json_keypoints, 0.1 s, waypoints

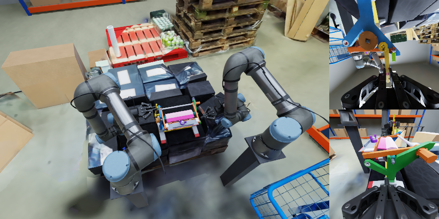R 367 -183 116, 0 87 -50, 100 0 0, 0. L 425 171 259, 1 -100 8, 99 1 13, 12. Camera -264 245 1146, 59 -12 -79, -22 -98 -1
{"right": {"points": [366.7, -286.4, 176.7, 356.7, -182.6, 116.5, 376.8, -182.6, 116.5]}, "left": {"points": [424.2, 290.7, 249.7, 440.8, 171.3, 260.8, 408.9, 170.8, 256.8]}}

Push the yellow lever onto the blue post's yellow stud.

{"right": {"points": [366.8, -286.2, 177.1, 356.7, -182.7, 116.5, 376.8, -182.7, 116.4]}, "left": {"points": [426.7, 291.0, 248.5, 437.9, 171.6, 258.4, 418.0, 171.3, 257.1]}}
